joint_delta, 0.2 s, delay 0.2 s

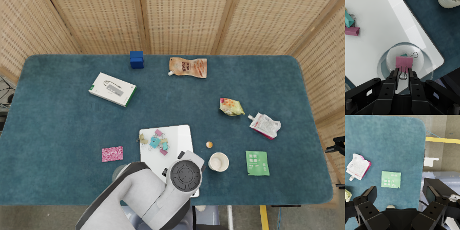R joints -27 -31 -10 -146 -6 115 7, 299 -485 302, 0 0 -100, -100 -8 0, 85. L joints 46 -7 -100 -155 -16 155 -53, 256 -64 75, 0 0 -100, -52 -85 0, 16. Camera 218 -25 869, 36 -1 -93, 3 -100 2

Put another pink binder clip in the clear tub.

L544499455499495507506485
